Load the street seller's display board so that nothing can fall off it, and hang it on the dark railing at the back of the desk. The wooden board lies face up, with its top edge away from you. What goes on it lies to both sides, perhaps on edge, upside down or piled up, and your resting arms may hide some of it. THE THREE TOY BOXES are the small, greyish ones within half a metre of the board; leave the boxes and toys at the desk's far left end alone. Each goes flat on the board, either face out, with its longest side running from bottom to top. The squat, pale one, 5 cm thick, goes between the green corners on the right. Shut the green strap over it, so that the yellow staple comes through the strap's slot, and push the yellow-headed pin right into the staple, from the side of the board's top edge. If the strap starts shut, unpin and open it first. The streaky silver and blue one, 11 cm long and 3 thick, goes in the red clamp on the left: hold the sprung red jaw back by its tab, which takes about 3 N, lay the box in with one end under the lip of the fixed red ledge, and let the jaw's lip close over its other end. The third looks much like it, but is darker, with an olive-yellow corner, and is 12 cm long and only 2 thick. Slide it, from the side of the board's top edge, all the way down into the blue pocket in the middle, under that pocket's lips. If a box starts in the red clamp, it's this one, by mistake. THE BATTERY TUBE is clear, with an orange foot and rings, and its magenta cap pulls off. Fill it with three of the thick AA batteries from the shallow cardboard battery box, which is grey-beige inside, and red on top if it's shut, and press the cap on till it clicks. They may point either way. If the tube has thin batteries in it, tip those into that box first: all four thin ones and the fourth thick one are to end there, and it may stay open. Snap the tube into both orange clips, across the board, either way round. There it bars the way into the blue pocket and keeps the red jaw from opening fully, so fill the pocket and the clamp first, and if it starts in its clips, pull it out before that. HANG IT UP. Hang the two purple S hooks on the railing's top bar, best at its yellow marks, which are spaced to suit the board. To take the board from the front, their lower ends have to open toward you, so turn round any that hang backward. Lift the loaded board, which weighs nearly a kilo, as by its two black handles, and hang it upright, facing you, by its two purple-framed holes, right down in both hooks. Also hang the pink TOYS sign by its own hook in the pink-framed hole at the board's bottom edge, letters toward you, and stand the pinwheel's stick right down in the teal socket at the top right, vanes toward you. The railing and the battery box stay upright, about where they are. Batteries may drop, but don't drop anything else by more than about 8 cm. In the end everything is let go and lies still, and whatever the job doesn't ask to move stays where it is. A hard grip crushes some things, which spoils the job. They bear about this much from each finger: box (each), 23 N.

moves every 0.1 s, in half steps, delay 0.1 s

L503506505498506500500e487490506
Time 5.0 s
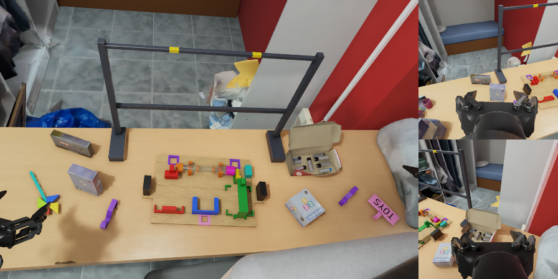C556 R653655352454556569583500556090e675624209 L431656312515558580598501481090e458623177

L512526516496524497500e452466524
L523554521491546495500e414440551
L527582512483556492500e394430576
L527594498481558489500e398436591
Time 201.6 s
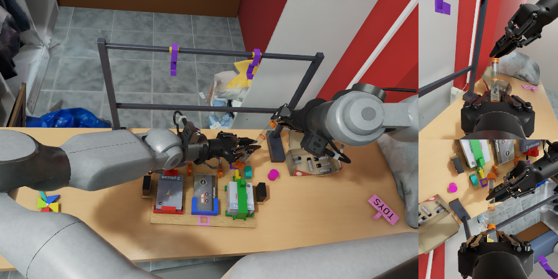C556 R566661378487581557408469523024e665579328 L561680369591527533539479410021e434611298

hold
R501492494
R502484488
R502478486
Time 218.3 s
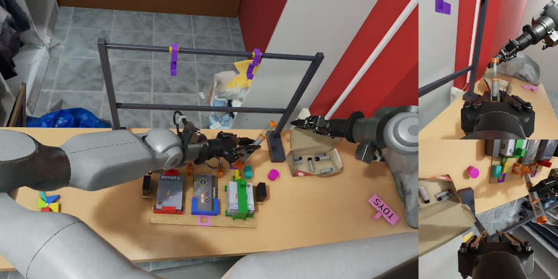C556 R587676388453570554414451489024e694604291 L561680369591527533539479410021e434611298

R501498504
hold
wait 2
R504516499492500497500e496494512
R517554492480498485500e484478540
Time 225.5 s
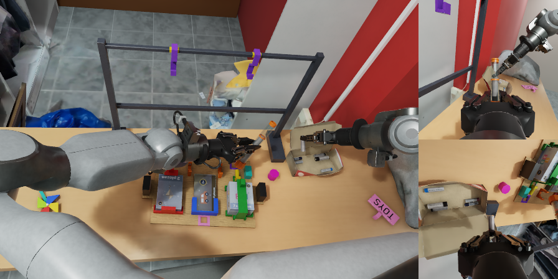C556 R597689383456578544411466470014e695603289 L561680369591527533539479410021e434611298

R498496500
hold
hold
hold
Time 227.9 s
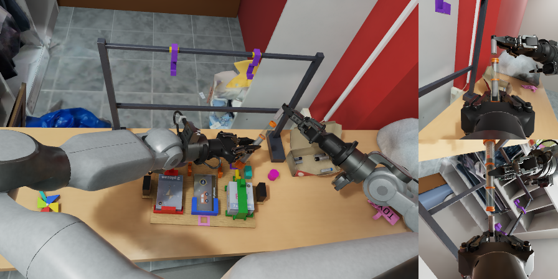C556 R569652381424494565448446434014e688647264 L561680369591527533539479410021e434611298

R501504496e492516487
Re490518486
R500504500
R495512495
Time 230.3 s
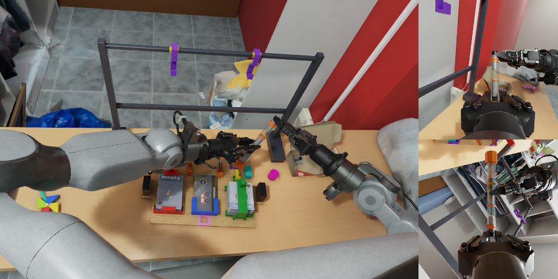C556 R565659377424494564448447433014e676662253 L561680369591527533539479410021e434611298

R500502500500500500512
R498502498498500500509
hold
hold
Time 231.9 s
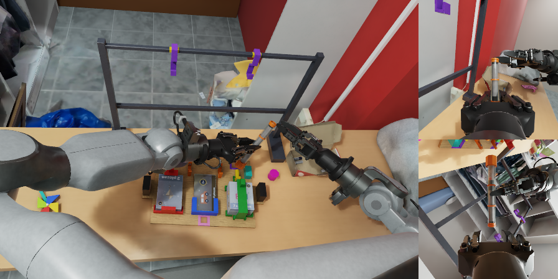C556 R569660374424495565447447434050e676661247 L561680369591527533539479410021e434611298

R505500497
R505500495
R507498493
R507500493
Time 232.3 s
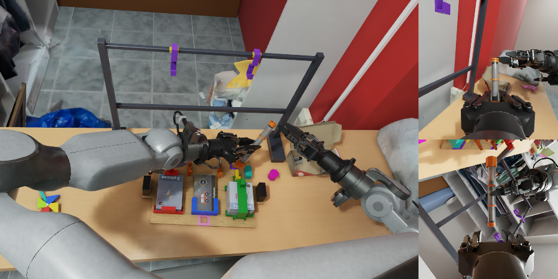C556 R570660373424495565447447434050e676660246 L561680369591527533539479410021e434611298

R507500493
R505500495
hold
hold
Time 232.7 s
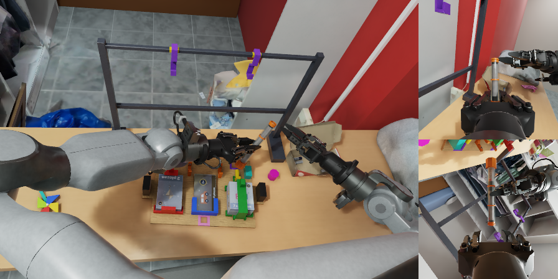C556 R571660372424495565447447434050e677659245 L561680369591527533539479410021e434611298

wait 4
R503502505e506496503
R514506512495504495500e520478513
R529516524488508488500e539454524
R536520529484508484500e557428538
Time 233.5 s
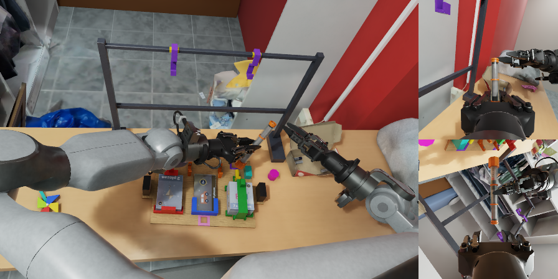C556 R574661375426498567444446437050e680655247 L561680369591527533539479410021e434611298

R538526534479508477500e565406556
R532532531476508472500e567388572
R523536523474506468500e559374587
R511546512471504464500e546366601
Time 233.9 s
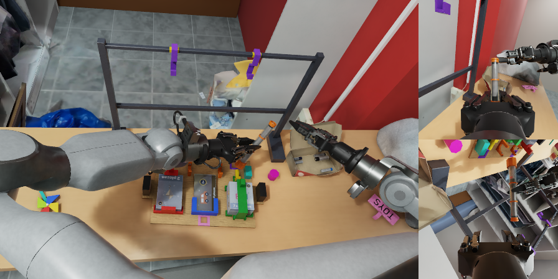C556 R582666382433521572431445452050e691637258 L561680369591527533539479410021e434611298

R498552498469502461500e529364613
R489558480469498459500e510368618
R485562466471496460500e492378618
R482560455473494460500e478394614
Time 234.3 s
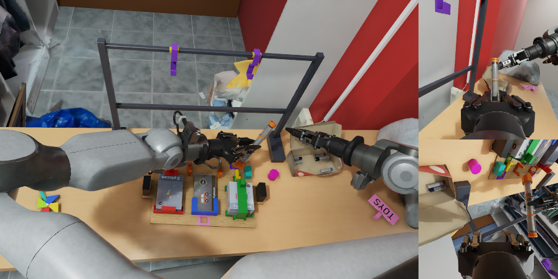C556 R583680381448557564415458469050e695610282 L561680369591527533539479410021e434611298

R483556449475494464500e467410604
R485548449480492469500e463430590
R490538456485492476500e469450566
R494522473492494485500e478472539
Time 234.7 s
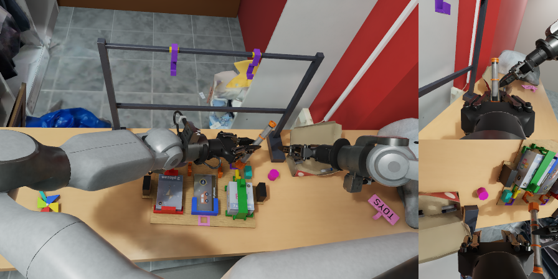C556 R582689372460575553409471472050e691596298 L561680369591527533539479410021e434611298

R497508490497498494500e490488517
R501502496
hold
hold
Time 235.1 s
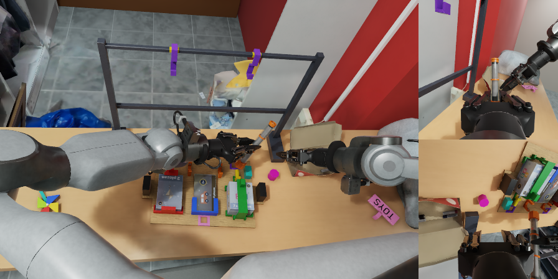C556 R581691370462578550408474471050e688592303 L561680369591527533539479410021e434611298

hold
R505504507501504496500e494494511
R513514522499514492500e476482541
R518528529494524485500e451472578
R515544522487532478500e425474607
R496556499483534477500e402488626
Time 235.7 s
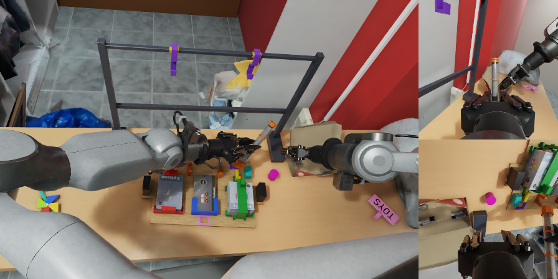C556 R585694374477582553403481487050e682590312 L561680369591527533539479410021e434611298

R476564468479532479500e388506626
R466566437475528478500e386522611
R460554426476520483500e399532585
R466536441483510490500e434526551
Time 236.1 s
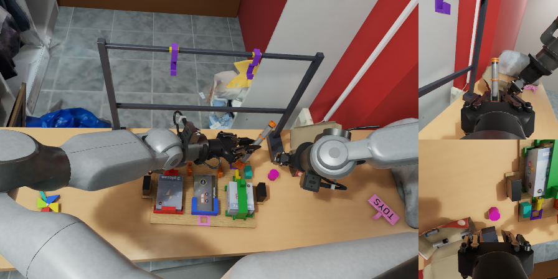C556 R583707365505592540401498517050e662591335 L561680369591527533539479410021e434611298

R481516475492502497500e471512520
R493504495
hold
hold
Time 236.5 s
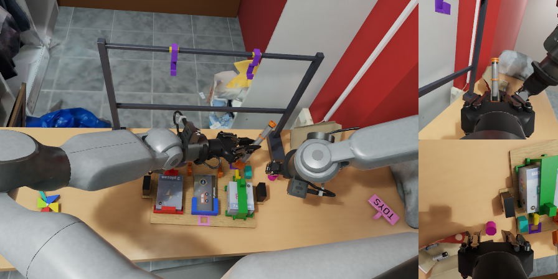C556 R581709361507593536402500518050e656593339 L561680369591527533539479410021e434611298

hold
R501508506
R501518510
R503526508500498500500
R505526507
R506516503
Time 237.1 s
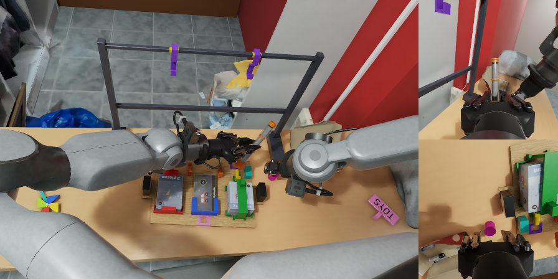C556 R580713364505593537401499517050e655595340 L561680369591527533539479410021e434611298

R503514505500498498500
R503518506
R503518505
R504516503
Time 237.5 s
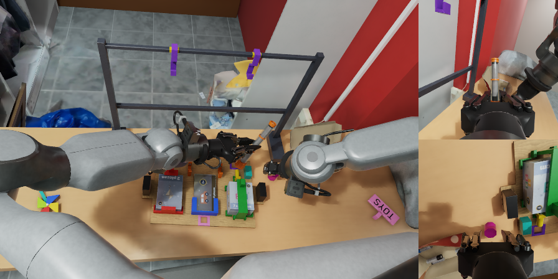C556 R581715365506593537401500516050e654596340 L561680369591527533539479410021e434611298

R501516504
R504516503
R504514503498498500500e506514497
R502508500498498500468e508512497
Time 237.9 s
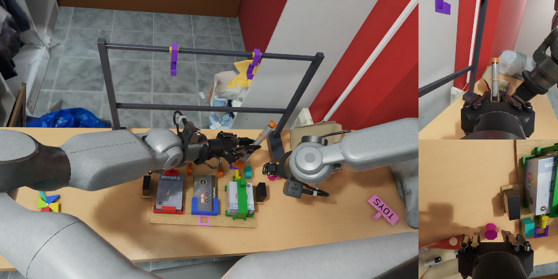C556 R581718365506593537401500516050e654597341 L561680369591527533539479410021e434611298

R504502503500500500468
R502500500500500500478
R502502500500500500490
R502502500500500500490
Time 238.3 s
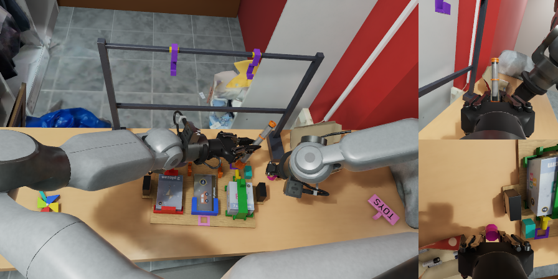C556 R581718366505593537401500515029e655598340 L561680369591527533539479410021e434611298

R502502500500500500490
R502490500
R502480500
R500472502
R498472502
R498482502
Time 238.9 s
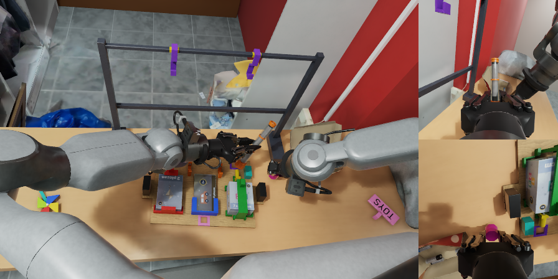C556 R581715365506593536401500515029e656597340 L561680369591527533539479410021e434611298

R498492502
hold
hold
R505492509498504500490e505496497
R513476524492510501490e516488488
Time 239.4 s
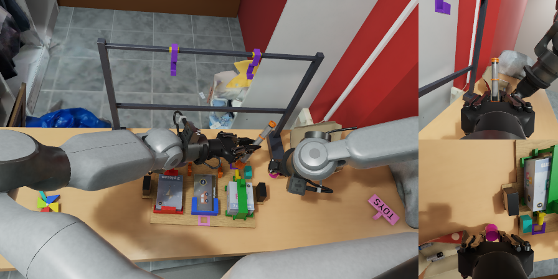C556 R582713365506593535401500516029e658595338 L561680369591527533539479410021e434611298

R520450545485516504490e532480474
R519418563480520511490e546474462
R508386572479522521490e555474453
R496356572481520532490e558476446
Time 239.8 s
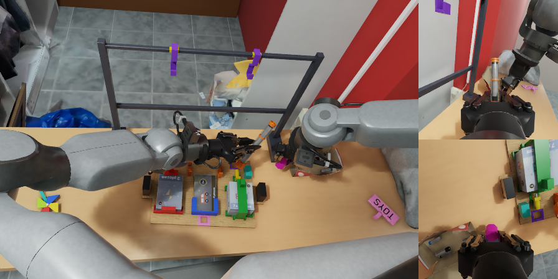C556 R584699372502598518404497526029e665592332 L561680369591527533539479410021e434611298

R485340567484514540490e556480443
R484338558490508543490e550486448
R487358547495504538490e538492457
R496406532499502524490e524496473
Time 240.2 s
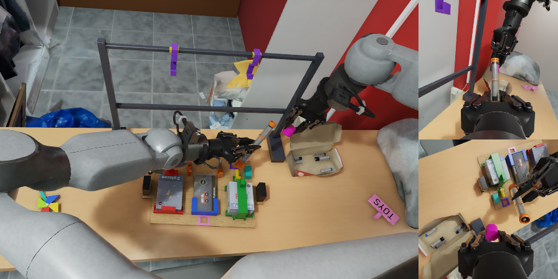C556 R580672380478597507408477532029e673589324 L561680369591527533539479410021e434611298

R502460516501502510490e510498487
R503492505
hold
hold
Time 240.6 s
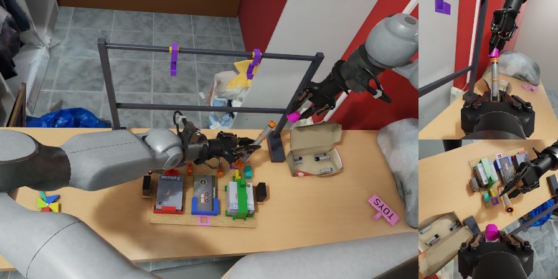C556 R580664383471595508410470532029e675588322 L561680369591527533539479410021e434611298

hold
R471490492497494504490e488500514
R419468471491480509490e464502539
R404464462490476511490e455504548
R442482482495486505490e472504528
R484500496
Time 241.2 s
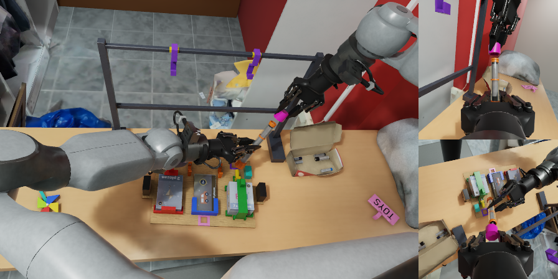C556 R567658378465594499409466523029e670589327 L561680369591527533539479410021e434611298

hold
hold
hold
R497506495
R497510494500498498490
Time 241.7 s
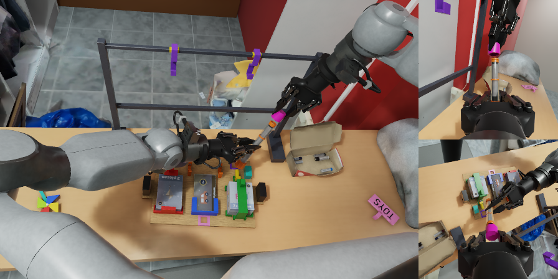C556 R567658378465594499409466523029e669589328 L561680369591527533539479410021e434611298

R497510494
R499508496e494482501
R500506498e494480499
R500502498
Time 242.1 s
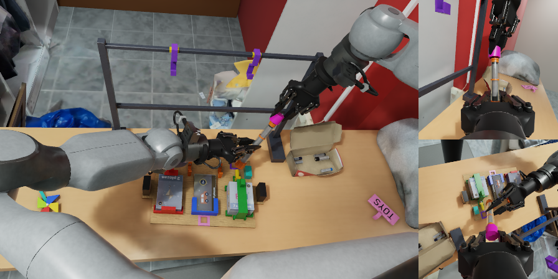C556 R566660377466594498408467523029e669588328 L561680369591527533539479410021e434611298

R496504497
R495508495
R497510495e494482501
R497510495e492480499
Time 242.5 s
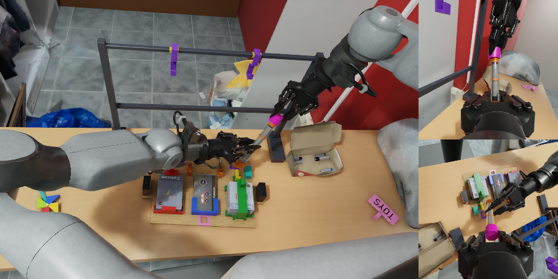C556 R565661377466594499408467523029e669586328 L561680369590527533539479410021e434611298

R499508494 L502496500
R497508494 L502496500
R495510493 L502496500
R495512493
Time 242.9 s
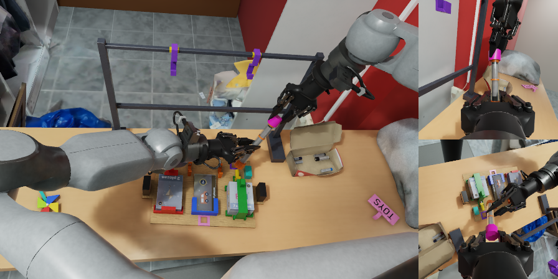C556 R565662376466594499408467523029e668584327 L560680369590527533539479410021e434611298

R493514491e492484503 L502496498
R493514489e492482503 L502496498
R493512489 L506490499
R495510489 L506490499
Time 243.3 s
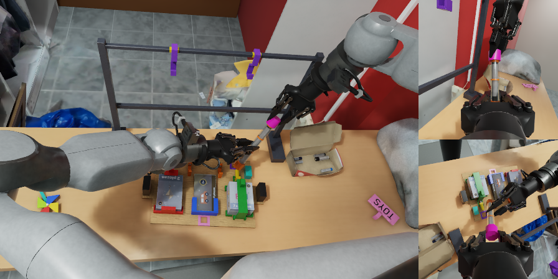C556 R565663376466594500408467523029e668582327 L560681369590528533540479411021e434611298

R495510489 L506490501
R495510489 L506490501
R495508489 L506490499
R499508492 L504494499
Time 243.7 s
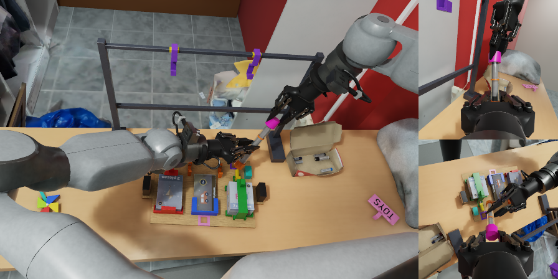C556 R564664376466594499408467523029e668582327 L560681370590527533539479411021e434611298

R499506494 L502496498
R499506494 L502496498
R499506494 L502496498
R499506494 L502496498
R499506494
R499506494
R499506494
R499506494
R499508494
R501502496
R504496499
R502498500498500498514
R500500500500500498514
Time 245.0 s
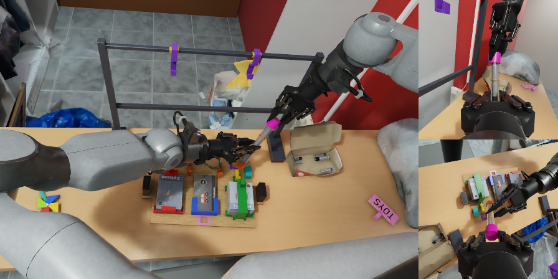C556 R564663376466594498408467522030e667582327 L561679369591526533539479410021e434611298

R500502500500500500511 L494512503
L488520502
L490518501
L494512501
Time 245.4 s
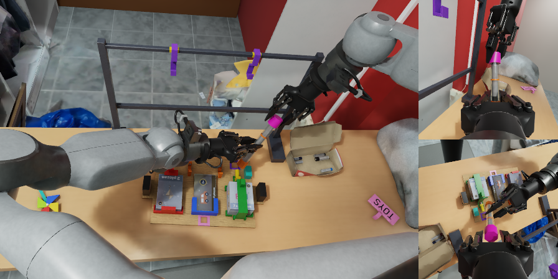C556 R564663375466594498408468522042e667582328 L561679369591526533538479410021e434610298

L495508503
R506492501 L496504501
R508480501
R508472501
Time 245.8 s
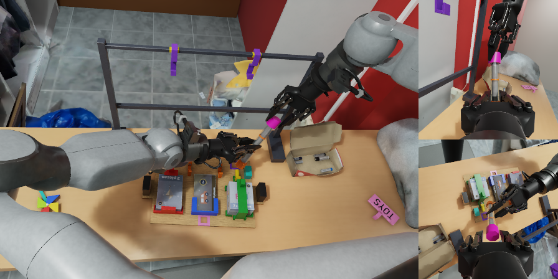C556 R565662375467594498408468523042e668581327 L561680369591527533539479410021e434611298

R506470503e499476490
R508470503500500500524e500472488
R509470505502500498524
R504480503502500500517
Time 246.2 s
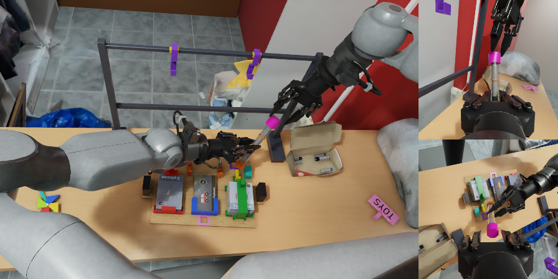C556 R567658375467594498408468523056e668578325 L561680369591527533539479410021e434611298

R500492500500500500505
hold
hold
hold
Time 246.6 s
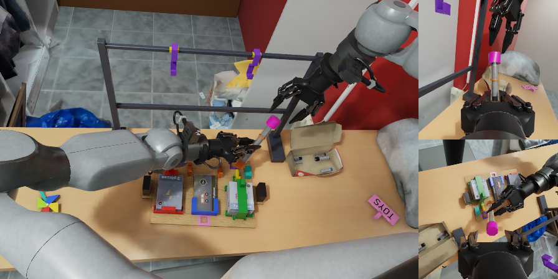C556 R567656376467594498408468523066e668578325 L561680369591527533539479410021e435609299

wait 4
L501508496501506508490e503490506
L494526485500520526490e513466520
L477540479500534546490e526434534
L443548490500536561490e533412537
L410540506499532564490e538404532
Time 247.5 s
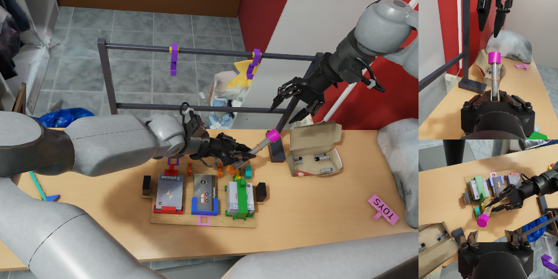C556 R567656376467594498408468523066e668577325 L555689364583555513524487404021e438600303

L401524516500522559490e533414521
L427506520501510538490e523442509
L470498510500502514490e510474503
L494500503
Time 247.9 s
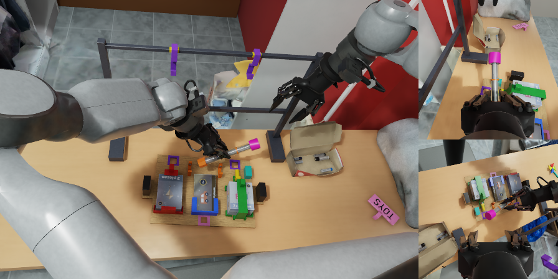C556 R567656376467594498408468523066e668577325 L540693366565576506517493402021e443587306

hold
hold
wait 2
L489526494500508516490e520490517
L456576482503524553490e562470549
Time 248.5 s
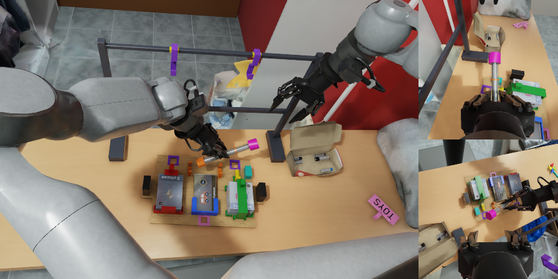C556 R567656376467594498408468523066e668577325 L540694366563578505516493402021e445586308

L424596483505534577490e594458566
L430564498507526564490e582466552
L463524507504510529490e537484521
L487504504501502506490
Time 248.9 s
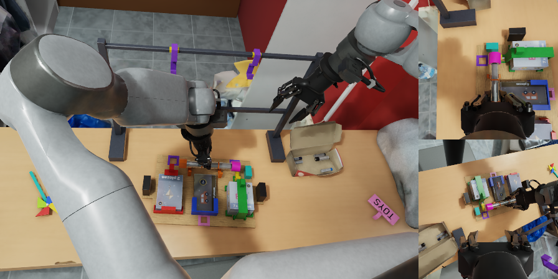C556 R567656376467594498408468523066e668577325 L528708364526597500500500400021e458580317

L496500501
hold
hold
L496508499
L494514501
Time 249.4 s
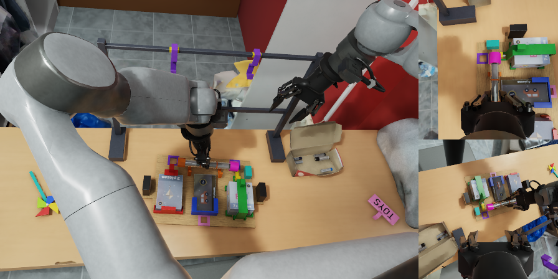C556 R567656376467594498408468523066e668577325 L527709364525597500499501400021e459580318

L494518501
L496516501
L498516500e511498508
L500516500e515496508
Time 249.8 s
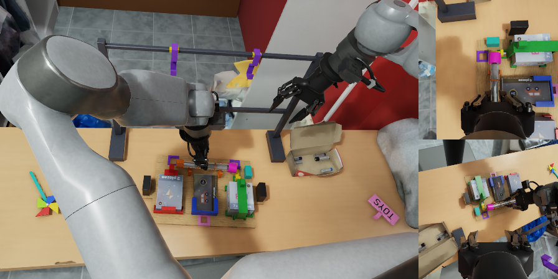C556 R567656376467594498408468523066e668577325 L526711364525597500499500400021e459581318

L498512502
L497508504
L500510500
L500512500
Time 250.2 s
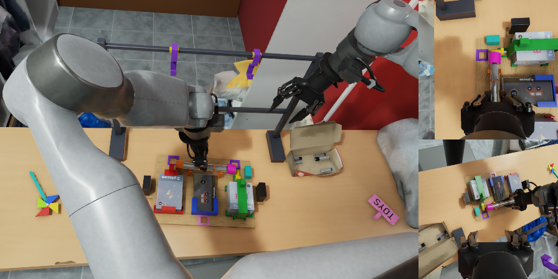C556 R567656376467594498408468523066e668577325 L526714364525597500499500400021e461581319

L500514502
L500512502
L500512502
L498512502
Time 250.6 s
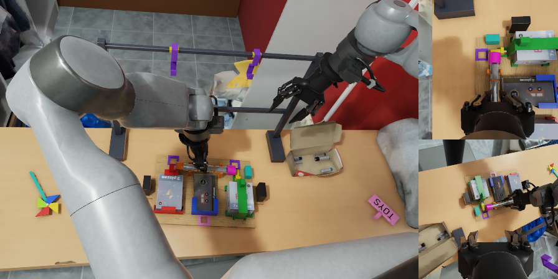C556 R567656376467594498408468523066e668577325 L526715364525597500499500400021e461582320

L498512502
L498512502
L500512502
L500510502
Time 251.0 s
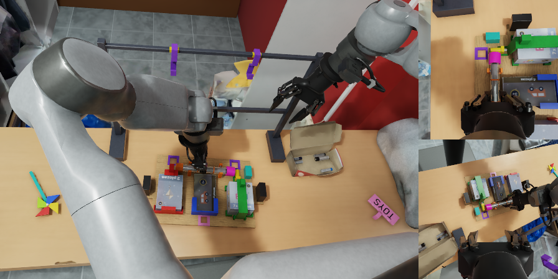C556 R567656376467594498408468523066e668577325 L526717364525597500499500400021e461583320

L500508502
L500508502
L500508502
L500508502
L500508502
L500508502
L500508502
L500508502
L500508502
L500508502
L500508500
L500508502
L500508502
L500506500500498500514
L500504500500500500505
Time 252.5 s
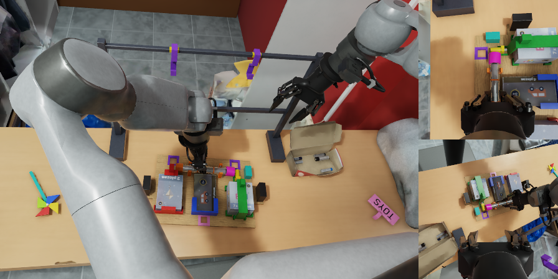C556 R567656376467594498408468523066e668577325 L526717364525597500500500400022e462584320

L500500500
L500496498
L498484498
L496474497
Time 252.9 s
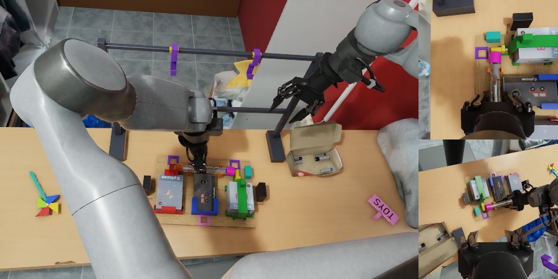C556 R567656376467594498408468523066e668577325 L526717364525597500499500400026e461583320

L496480499
L498480498
L497474495
L498478500
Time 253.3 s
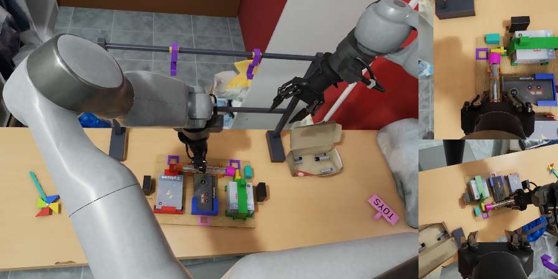C556 R567656376467594498408468523066e668577325 L525713364524597500499500400026e461581319

L498478498500500500540
L499474496500500500540
L498480498500498500528e505478495
L500492498498498500509e506486499
